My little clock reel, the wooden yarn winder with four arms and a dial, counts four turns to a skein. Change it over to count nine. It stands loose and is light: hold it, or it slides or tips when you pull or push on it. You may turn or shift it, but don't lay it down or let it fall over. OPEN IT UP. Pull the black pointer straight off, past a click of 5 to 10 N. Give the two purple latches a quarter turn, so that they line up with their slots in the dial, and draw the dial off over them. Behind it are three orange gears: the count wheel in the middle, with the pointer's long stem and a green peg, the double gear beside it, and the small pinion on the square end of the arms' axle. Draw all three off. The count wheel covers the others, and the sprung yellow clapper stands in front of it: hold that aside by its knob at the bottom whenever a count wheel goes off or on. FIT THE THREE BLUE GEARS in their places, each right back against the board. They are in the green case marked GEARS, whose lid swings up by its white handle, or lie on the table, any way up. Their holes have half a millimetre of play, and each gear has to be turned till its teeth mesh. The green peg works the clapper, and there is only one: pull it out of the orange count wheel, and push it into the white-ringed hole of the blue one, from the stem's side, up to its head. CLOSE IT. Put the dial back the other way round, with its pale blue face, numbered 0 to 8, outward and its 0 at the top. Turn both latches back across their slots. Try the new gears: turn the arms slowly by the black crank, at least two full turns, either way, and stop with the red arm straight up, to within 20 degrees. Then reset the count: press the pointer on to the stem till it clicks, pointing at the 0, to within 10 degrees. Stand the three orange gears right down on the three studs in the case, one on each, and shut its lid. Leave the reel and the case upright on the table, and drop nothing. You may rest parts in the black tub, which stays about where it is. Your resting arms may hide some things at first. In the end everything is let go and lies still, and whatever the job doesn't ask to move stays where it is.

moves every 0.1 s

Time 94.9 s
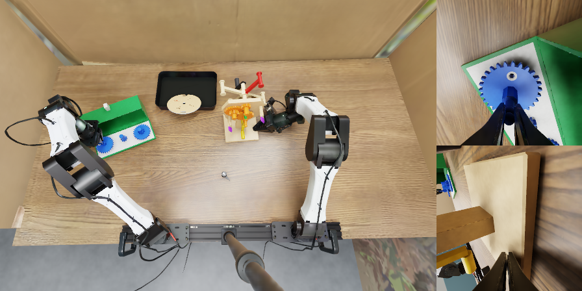C571 R535720343417555489555584502000 L382710326502600499491501600010

R524543494498497482500 L500499500501434500500
R524543494498497482500 L500499500501434500500
R524543494498497482500 L500499500501452500500
R524543494498497482500 L500499500501470500500
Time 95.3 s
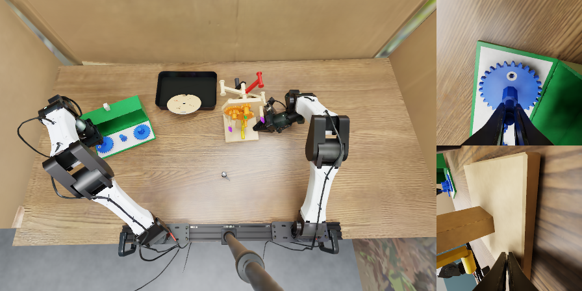C571 R535720343417555489555584502000 L382710327501600500440501580010

R524543494498497482500 L500499500501484500500
R524543494498497482500 L500499500501492500500
R524543494498497482500 L500499500501495500500
R524543494498497482500
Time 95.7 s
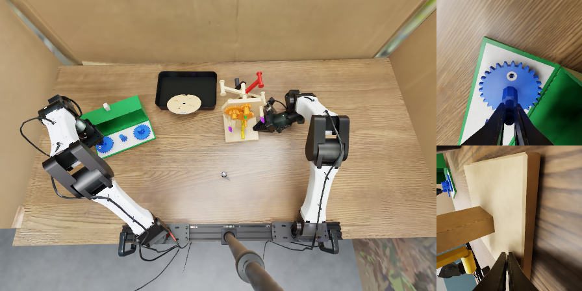C571 R535720343417555489555584502000 L382710327501600500432501573010

R525543494498497482500
R524543494498497482500
R524543494498497482500
R524543494498497482500 L500499500500501500518
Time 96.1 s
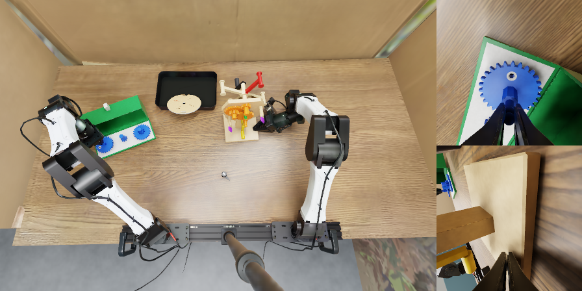C571 R535720343417555489555584502000 L382710327501600500431501572014

R524543494498497482500 L501499500500500500518
R524543494498497482500 L502499499500500500510
R524543494498497482500 L502499499
R524543494498497482500 L499491502501500501500
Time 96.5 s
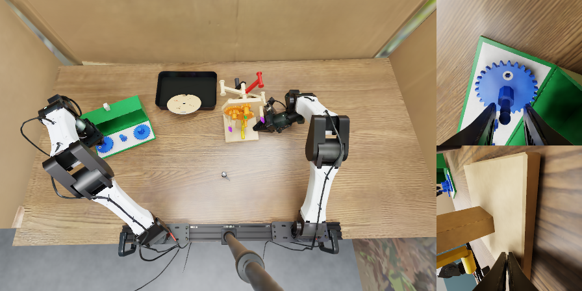C571 R535720343417555489555584502000 L382710328500600501431500572027

R524543494498497482500 L496484506503500502500
R524543494498497482500 L495474508504500503500
R524543494498497482500 L495466507503501503500
R524543494498497482500 L504467508504505506500
